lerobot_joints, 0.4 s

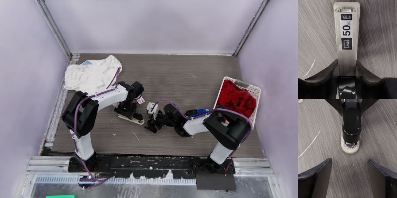R joints 47 97 29 40 -22 -11, 222 19 40, 28 86 -43, 95 -32 -2, 61. L joints -37 106 71 -59 -11 -107, 257 113 38, 4 19 -98, 94 -33 -2, 24. Camera -166 -1 948, 50 2 -86, 1 -100 -1
{"right_j1.pos": 46.5, "right_j2.pos": 96.9, "right_j3.pos": 28.7, "right_j4.pos": 39.9, "right_j5.pos": -21.8, "right_j6.pos": -10.8, "right_grip.pos": 68, "left_j1.pos": -36.7, "left_j2.pos": 106.1, "left_j3.pos": 71.0, "left_j4.pos": -59.1, "left_j5.pos": -11.0, "left_j6.pos": -107.4, "left_grip.pos": 27}

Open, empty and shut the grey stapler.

{"right_j1.pos": 46.7, "right_j2.pos": 97.2, "right_j3.pos": 28.5, "right_j4.pos": 42.9, "right_j5.pos": -20.8, "right_j6.pos": -9.9, "right_grip.pos": 67, "left_j1.pos": -36.1, "left_j2.pos": 105.9, "left_j3.pos": 71.0, "left_j4.pos": -58.4, "left_j5.pos": -11.8, "left_j6.pos": -106.5, "left_grip.pos": 0}
